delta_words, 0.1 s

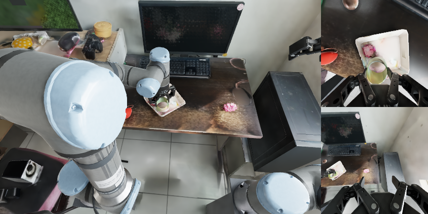R 441 375 430, 6 89 45, 99 -1 -12, 88. L -20 729 524, 0 100 0, 93 0 36, 67. Camera 790, -3 83 56, 100 4 0

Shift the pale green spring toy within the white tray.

L left 1 down 14 near 1 tipaway 0 close 41
